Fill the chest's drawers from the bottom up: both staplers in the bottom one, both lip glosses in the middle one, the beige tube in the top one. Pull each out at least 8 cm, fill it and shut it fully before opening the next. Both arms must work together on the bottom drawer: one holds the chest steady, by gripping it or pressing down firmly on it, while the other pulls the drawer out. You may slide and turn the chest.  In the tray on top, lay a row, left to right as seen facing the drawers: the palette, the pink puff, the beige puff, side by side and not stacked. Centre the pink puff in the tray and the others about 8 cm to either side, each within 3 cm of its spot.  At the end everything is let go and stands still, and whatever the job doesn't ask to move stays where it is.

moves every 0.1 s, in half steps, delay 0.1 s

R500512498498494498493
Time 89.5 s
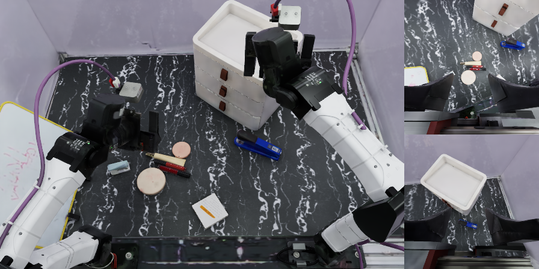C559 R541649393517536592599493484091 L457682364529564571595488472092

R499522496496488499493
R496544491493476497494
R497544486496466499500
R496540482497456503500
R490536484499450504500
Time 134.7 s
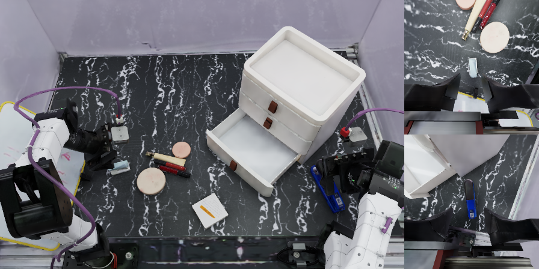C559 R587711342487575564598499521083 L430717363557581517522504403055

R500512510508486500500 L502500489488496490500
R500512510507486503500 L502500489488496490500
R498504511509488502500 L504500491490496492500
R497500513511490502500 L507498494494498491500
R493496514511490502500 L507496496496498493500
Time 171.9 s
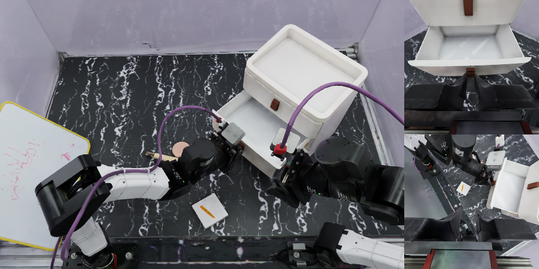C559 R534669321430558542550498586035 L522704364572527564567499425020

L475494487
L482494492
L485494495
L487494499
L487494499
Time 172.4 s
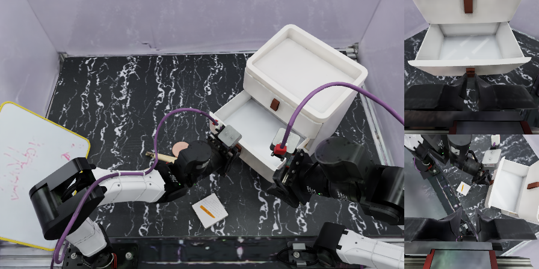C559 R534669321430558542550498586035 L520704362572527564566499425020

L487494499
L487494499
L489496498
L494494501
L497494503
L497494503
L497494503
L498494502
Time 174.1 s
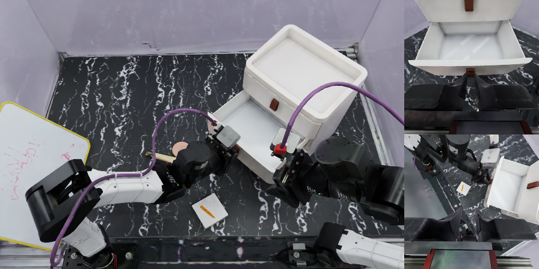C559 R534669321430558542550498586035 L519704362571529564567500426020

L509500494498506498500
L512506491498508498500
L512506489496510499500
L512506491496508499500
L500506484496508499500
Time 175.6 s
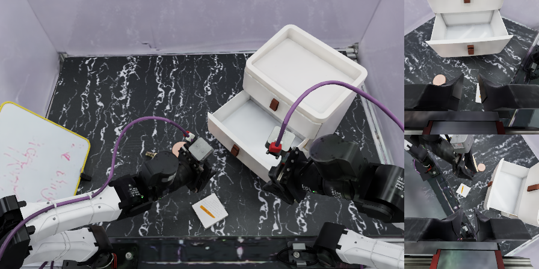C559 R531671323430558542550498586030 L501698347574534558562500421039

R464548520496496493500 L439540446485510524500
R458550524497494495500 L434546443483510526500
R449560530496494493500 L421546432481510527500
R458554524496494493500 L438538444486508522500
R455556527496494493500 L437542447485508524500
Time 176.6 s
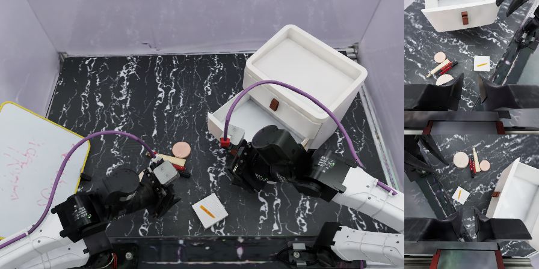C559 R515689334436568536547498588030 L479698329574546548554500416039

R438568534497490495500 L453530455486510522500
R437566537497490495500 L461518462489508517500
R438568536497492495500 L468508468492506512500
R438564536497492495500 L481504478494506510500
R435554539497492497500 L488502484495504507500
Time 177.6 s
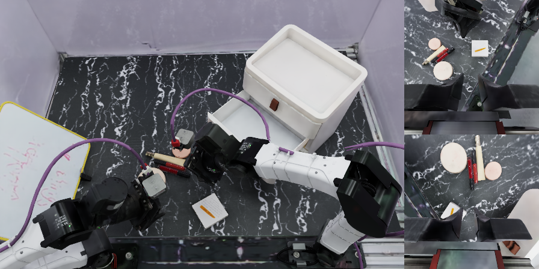C559 R494715347444578528542498591030 L470703322571556542551499414039

R464514520500494502500
R469510515500494502500
R467512518498494502500
R472516514
R478514511498494500500
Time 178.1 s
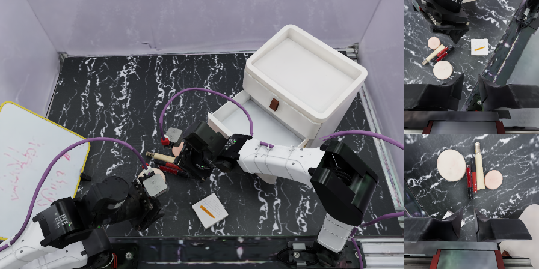C559 R487720352445579526540498592030 L470702321571558541550500413039

R483506508
R483502508
R483502508498496500500
R482506510
R482510510
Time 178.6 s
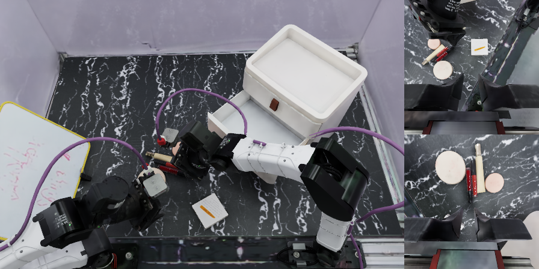C559 R484722353445579525539498592030 L470702321571558541550500413039

R489510505
R494506501
R494500501
R494496501
R494496501
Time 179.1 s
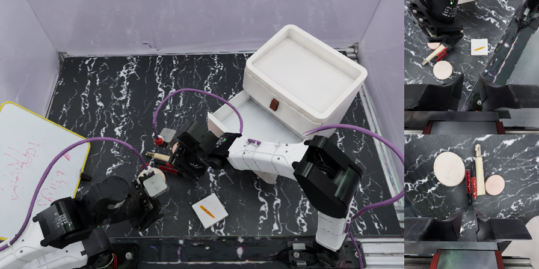C559 R483724354445580525539498592030 L470702321571558540550500413039

R494498501
hold
hold
hold
hold
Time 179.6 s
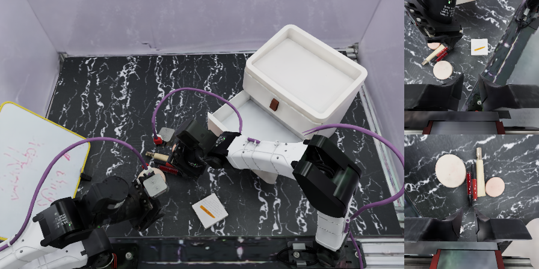C559 R482723354444580524538499593030 L470702321571558540550500413039

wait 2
R498510502
R497518505500502500500
R492534508502504502500
R490544510503506503500
R492546508503506503500
R500550502500506500500
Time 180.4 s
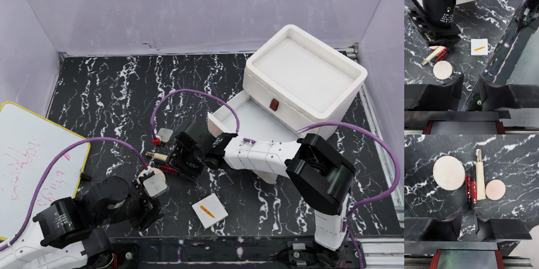C559 R480726356443578524538499593030 L470702321571558540550500413039

R509552496500506498500
R513552493499506496500
R517544492497506497500
R515534493497506497500
R516528490497506497500
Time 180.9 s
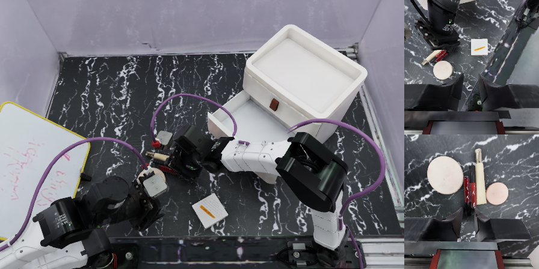C559 R479731357442577525538498593030 L470702321571558540550500413039

R518526490497506495500
R520526489497506495470
R520528489496506493470
R518524490497506495481
R518522490496504493488
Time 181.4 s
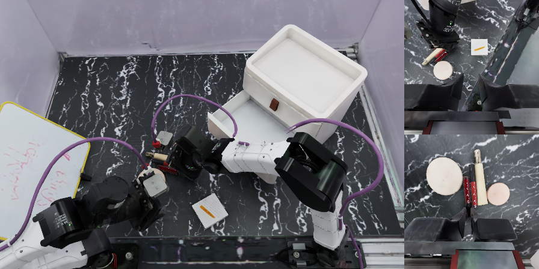C559 R478732357441576526539499592013 L470702321571558540550500413039

R520522489496504493488
R522522489496502491488
R522512489496502491490
R522502489495502489490
R524482488495502489490
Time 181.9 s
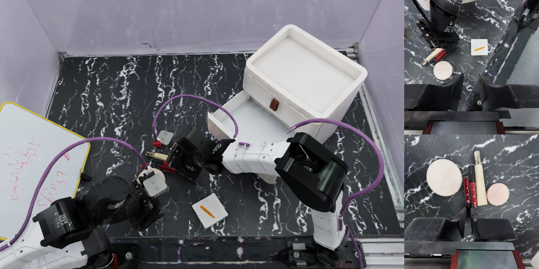C559 R478732357440575527540499592013 L470702321571558541550500413039

R526464488495502489490
R526444488495502489490
R518426490496502493490
R507416496
R497408503
R488416509506500509490
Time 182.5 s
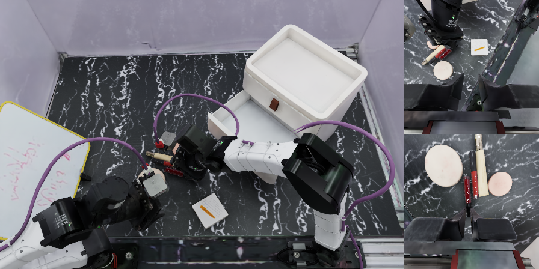C559 R484730354447582523541500591013 L470702321571558541550500413039

R484426510508498510490
R482434510508498510490
R480438511508498510490
R478436513509498512490
R477436515509498514490
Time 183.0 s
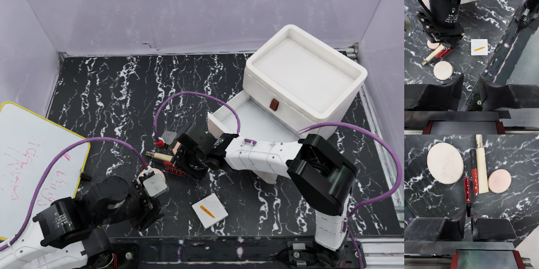C559 R485728353449583522541500591013 L470702321571558541550500413039

R477438515509498514490
R484456510507498511490
R493482504
R500506498
R503516497
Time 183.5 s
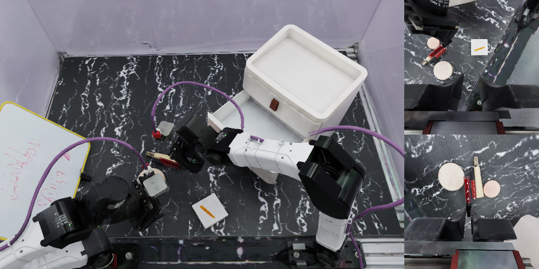C559 R481718355443578526541499591013 L470702321571558541550500413039

R503514497
R504514499
R503514497
R503514497
R503514497
R503514497
R503512497
R503512497
R502510498
R502508498
R502506498
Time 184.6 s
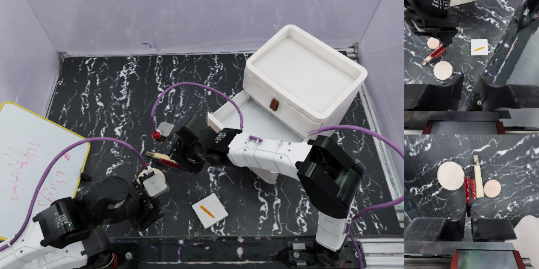C559 R481719355443578526540499591013 L470702321571558541550500413039

hold
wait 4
R509490502
R514478507500502500490
R528456514
R540432522500504500490
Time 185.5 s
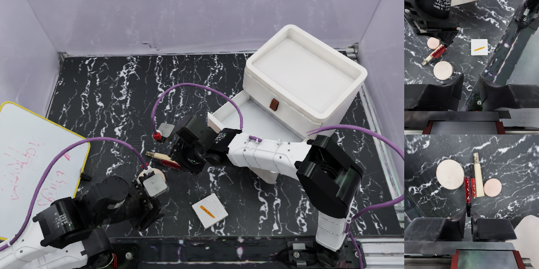C559 R482720355445579525541499591013 L470702321571558541550500413039

R552394529502506502490
R555358537503506505490
R531366530506502509490
R539360528506500509490
R552366521503500505490
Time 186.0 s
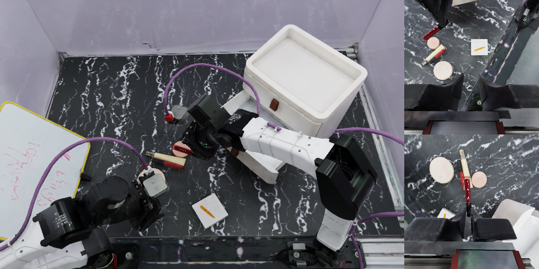C559 R491710361448581527545499589013 L470702321571558541550500413039

R567360524500502502490
R574344530
R578356528503504505490
R580380519501502504490
R585428514498504502490
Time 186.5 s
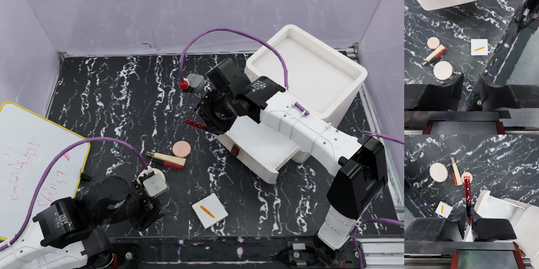C559 R503688371448580531549498587013 L470702321571558541550500413039

R587460515498504502490
R565472508
R559488509503502505490
R557506508503502505490
R548510506503502505490
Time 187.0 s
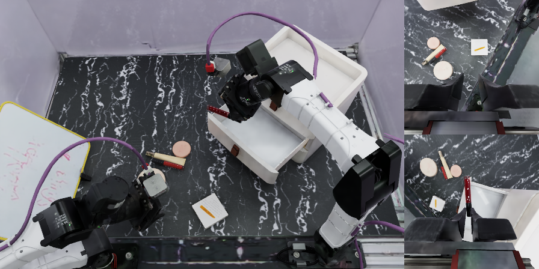C559 R517685376451581532554499584013 L470702321571558541550500413039

R538520512506502509490
R522524516510500510490
R508536510513498511490
R498538511513496511490
R490514512515496511490
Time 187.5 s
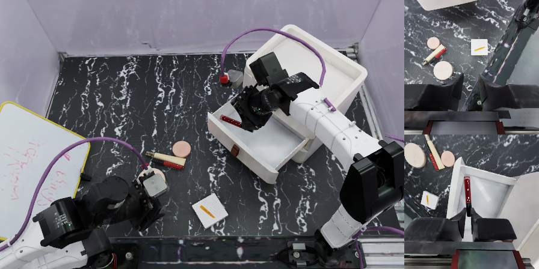C559 R526698376454583530557502582013 L470702321571558541550500413039

R487506515515496511490
R487500517515498511490
R489506513513498511490
R492498508510498510490
R490492510510498510490
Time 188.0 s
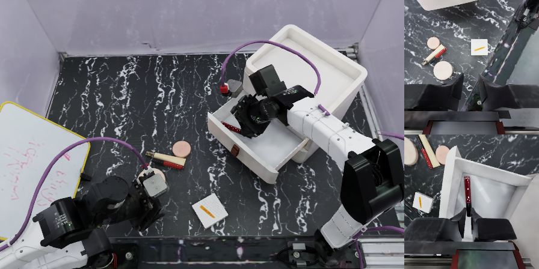C559 R526706377453582531556501583013 L470702321571558541550500413039

R490488510510498510490
R492492508510498508490
R495492505508498508490
R493492506508498506490
R493492506508498506490
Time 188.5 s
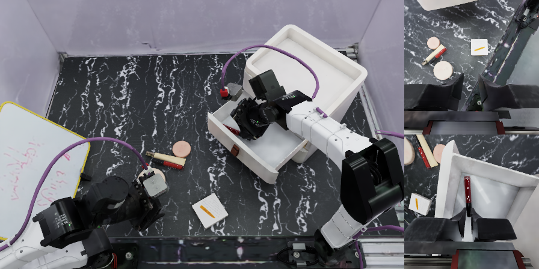C559 R525709377452581533556500583013 L470702321571558541550500413039

R495496505506500507490
R497498503505500505490
R496494501505500505490
R498492500
R500492498
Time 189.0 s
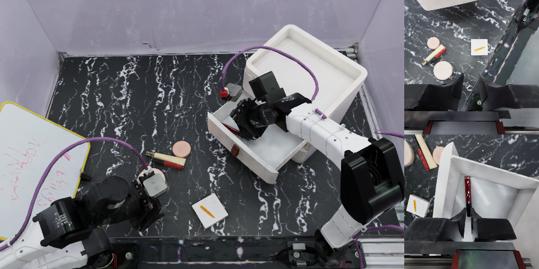C559 R525710378451580534556499583012 L470702321571558541550500413039

R500492498
R500492498501500504514
R500492498501500504512
R500492498501500504511
R498490500
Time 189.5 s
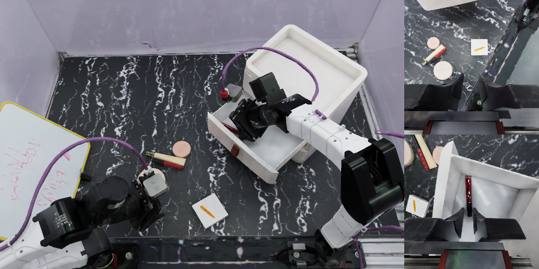C559 R525711378450580534556499583023 L470702321571558541550500413039

R497486503
R497486503
R497488503
R498492502
hold
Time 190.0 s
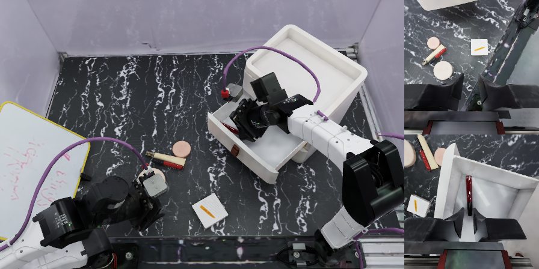C559 R525710378449579535555499583024 L470702321571558541550500413039

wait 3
R498486502
R498474502500500498500
R498446500
R498420502499500496500
R500400500497500495500
R503396493494500493500
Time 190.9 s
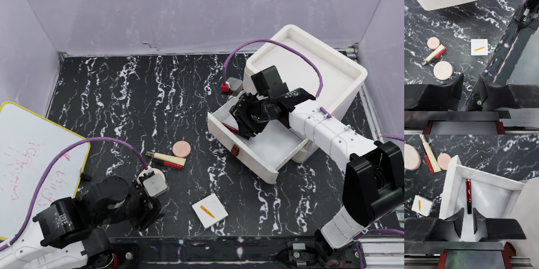C559 R524702379448578536555499583024 L470702321571558541550500413039

R498414482492502490506
R491436471487502487506
R472468459484502483505
R450488450482504484500
R435506447484504483500
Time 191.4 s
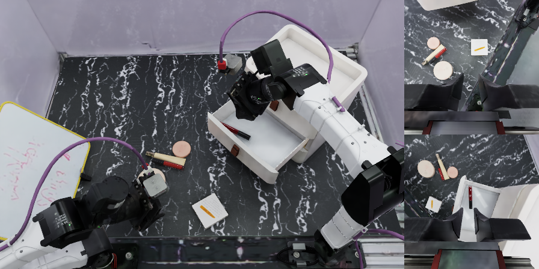C559 R520682378448577537554497584029 L470702321571558541550500413039

R431512450484506483500
R443510464488508484500
R442522472493508485500
R441538474495504487500
R454540480495504489500
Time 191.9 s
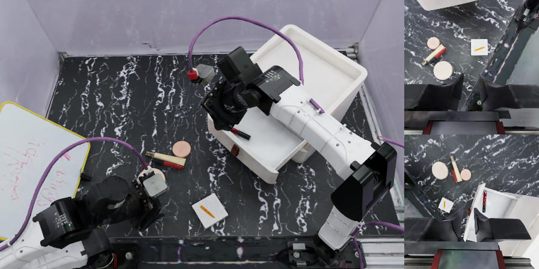C559 R507681369450581531552500585029 L470702321571558541550500413039

R454558488498500490500
R456572498500498492500
R455588500500494492500
R452606496498490492500
R452610498501488494500
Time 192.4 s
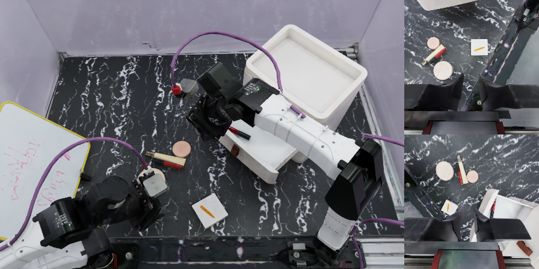C559 R497690364451583527548500588029 L470702321571558541550500413039

R451608499501486496500
R459578501503490497500
R457578499503486497500
R456580496503486497500
R457588493502484498500
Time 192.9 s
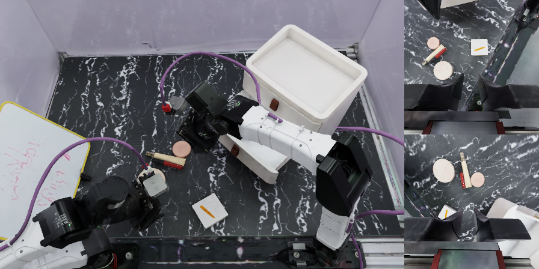C559 R491704363450583524544500590029 L470702321571558541550500413039

R465580491501486496500
R472572492501486496500
R474560494501488496500
R474556494501488496500
R479560490499488494500
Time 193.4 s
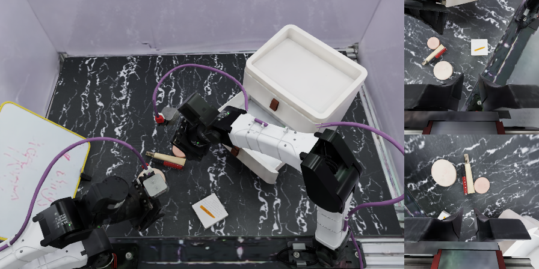C559 R485713363448582522538499592029 L470702321571558541550500413039

R485558489499490494500
R492550490499492494500
R492544490499492494500
R490546490499492494500
R489550488498492492500
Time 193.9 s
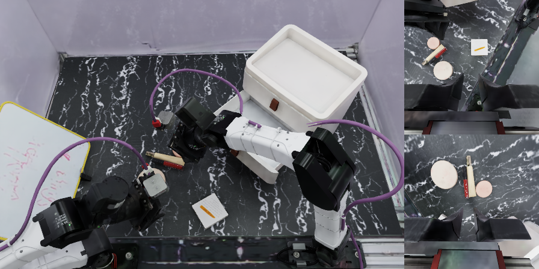C559 R483716363446582521536499593029 L470702321571558541550500413039

R491554486498492492500
R495550487498492490500
R497544488498492492500
R500538490498494492500
R500534490498494492500
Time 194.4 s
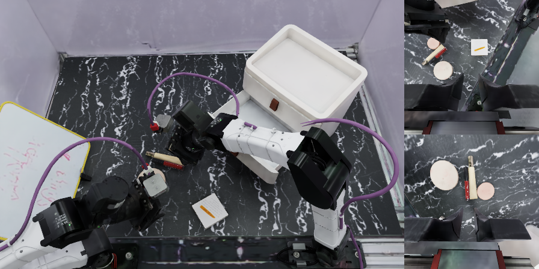C559 R482719362446582520534499594029 L470702321571558541550500413039

R502536489498496492500
R502536489498496490500
R502532489498496492500
R503522493499498494500
R504508499
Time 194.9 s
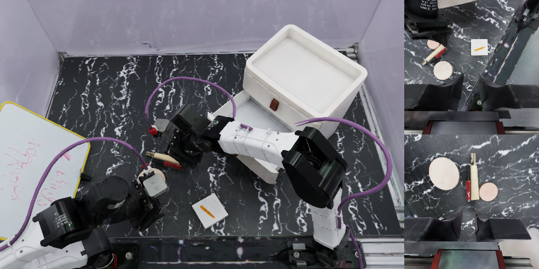C559 R481723361448583518532499595029 L470702321571558541550500413039

R503498503
R501496504
R501496504
R501496504
R501496504
R501496504
R501496504
R500496502
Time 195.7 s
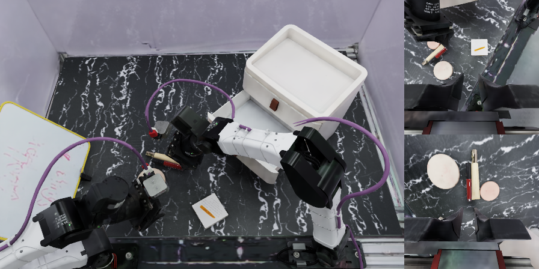C559 R482724360449584518532499595029 L470702321571558541550500413039

R500496502
R500496502
R498510500
R496522501
R494540501
R494554499498498500500
R494560499
R496558499
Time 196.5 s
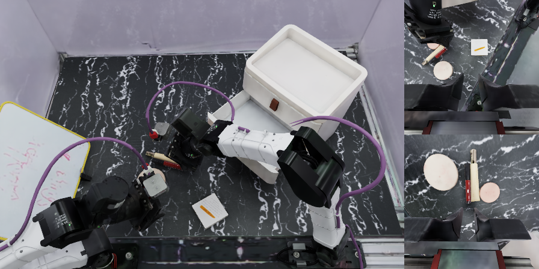C559 R481727361448583519532498595029 L470702321571558541550500413039

R486542501
R475528506
R465518508
R457508510
R459500507
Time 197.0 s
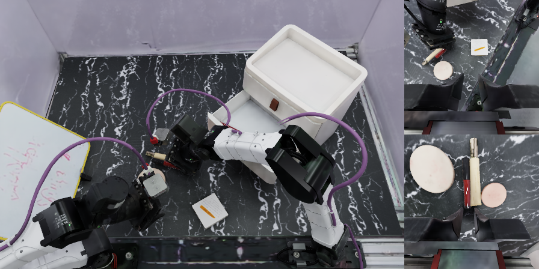C559 R480734362449584518532499595029 L470702321571558541550500413039

R472500502
R485500499
R487500499
R487500499498500500470
R487500499498500500470
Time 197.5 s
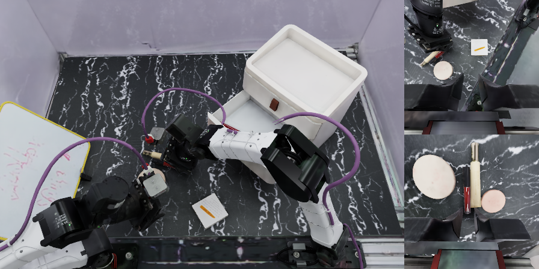C559 R477735363448583518531498595024 L470702321571558541550500413039

R489500498498500500481
R493500497498500500486
R499500496498502500486
R500500498498502500486
R502490498
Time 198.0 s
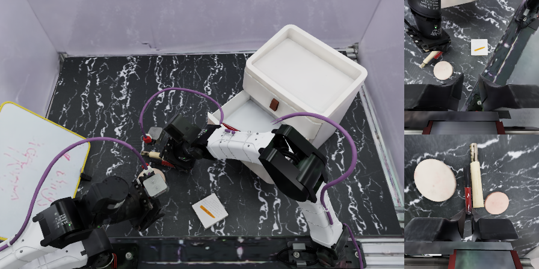C559 R475735363447583518531498595015 L470702321571558541550500413039

R502480498
R503460497
R502442498
R502424500
R502410500
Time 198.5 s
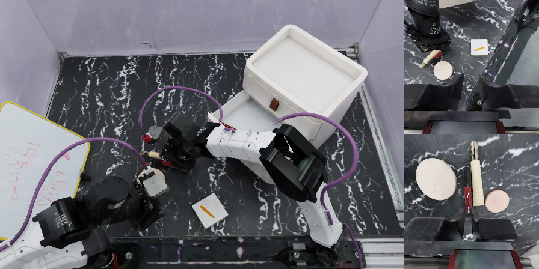C559 R476733362450585517532500595015 L470702321571558541550500413039

R502410500503498505490
R502412500505498505490
R502428500506498507490
R502444500506498507490
R504456499506498507490
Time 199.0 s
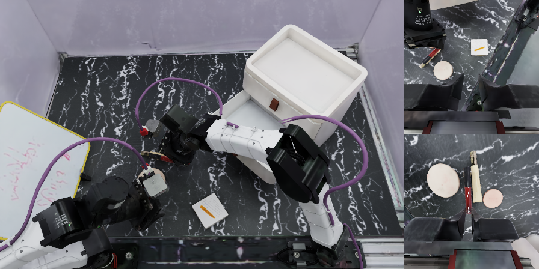C559 R476725362450585516532500595015 L470702321571558541550500413039

R502458502506498507490
R500458502506498507490
R500456502506498507490
R498460502506498507490
R497470503506500507490
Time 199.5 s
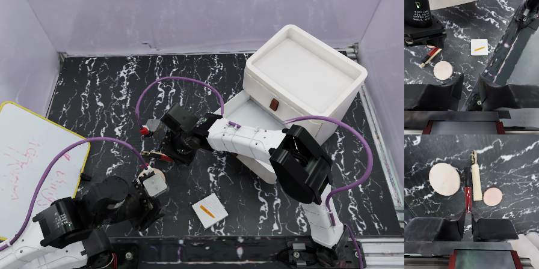C559 R476723362450585517532500595015 L470702321571558541550500413039

R498488502
R500504502
R500512502
R500512502
R500512502
R500512502
R500512502
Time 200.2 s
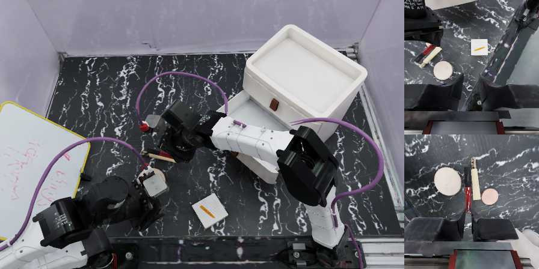C559 R476718362447583519532499595015 L470702321571558541550500413039

R502512500
R504514499
R504514499
R506514499
R504512499
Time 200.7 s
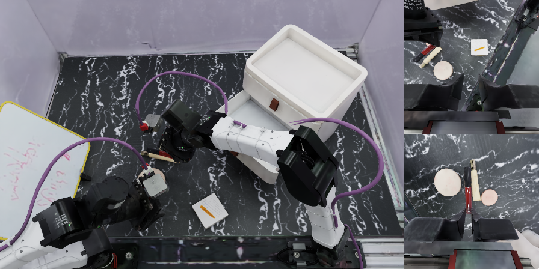C559 R475718362447582519532498595015 L470702321571558541550500413039

R503512497
R502510498
R502508498
R502506500
R502504500
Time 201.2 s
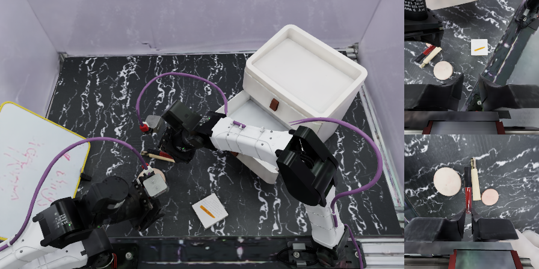C559 R476719362447583519532499595015 L470702321571558541550500413039

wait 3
R509490502
R519482502500504498490
R534462505502508500490
R550442503504512499490
R572410509506518499490
R585376514511522502490
